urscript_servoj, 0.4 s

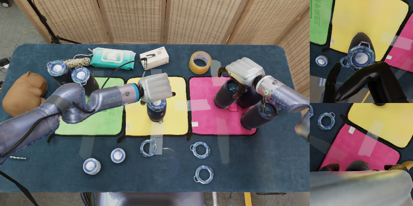R joints 72 -63 -23 -56 -96 39 56, 555 -279 202, -14 24 -96, 87 49 -1, 85, tips -11 81 133, -19 151 142, -27 81 91, -40 84 74, -56 80 64. L joints -91 -73 -2 -66 115 26 -27, 495 -17 210, -13 -5 -99, 36 -93 0, 86, tips 21 76 136, 32 148 144, 34 79 85, 49 83 74, 61 81 59. Camera 229 -18 865, 35 1 -94, 3 -100 0
servoj([1.2539, -1.0955, -0.4033, -0.9777, -1.6687, 0.6819, 0.9727]) # right
rq_move(44) # right
set_thumb([-0.011, 0.081, 0.133]) # right
set_index([-0.019, 0.151, 0.142]) # right
set_middle([-0.027, 0.081, 0.091]) # right
set_ring([-0.040, 0.084, 0.074]) # right
set_little([-0.056, 0.080, 0.064]) # right
servoj([-1.5800, -1.2710, -0.0326, -1.1472, 2.0149, 0.4458, -0.4741]) # left
rq_move(37) # left
set_thumb([0.021, 0.076, 0.136]) # left
set_index([0.032, 0.148, 0.144]) # left
set_middle([0.034, 0.079, 0.085]) # left
set_ring([0.049, 0.083, 0.074]) # left
set_little([0.061, 0.081, 0.059]) # left

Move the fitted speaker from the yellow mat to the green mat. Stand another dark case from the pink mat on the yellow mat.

servoj([1.2219, -1.1112, -0.4184, -0.9138, -1.6821, 0.6953, 1.0117]) # right
rq_move(30) # right
set_thumb([-0.011, 0.082, 0.133]) # right
set_index([-0.019, 0.150, 0.142]) # right
servoj([-1.5820, -1.2730, -0.0296, -1.1470, 2.0154, 0.4441, -0.4748]) # left
rq_move(19) # left
set_index([0.033, 0.148, 0.144]) # left
